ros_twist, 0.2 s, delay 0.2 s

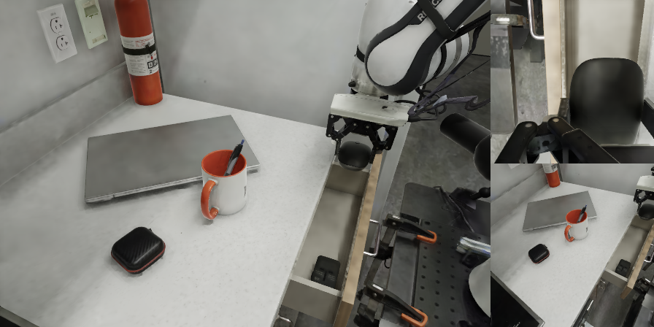R 330 -181 198, 0 0 -100, 100 5 0, 68. Camera 279 499 667, 34 -71 -61, -90 -43 0

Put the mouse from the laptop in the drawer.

twist: {linear: {x: 0.003, y: -0.004, z: 0.004}, angular: {x: 0.00, y: 0.00, z: 0.00}}
gripper: {position: 0.081}
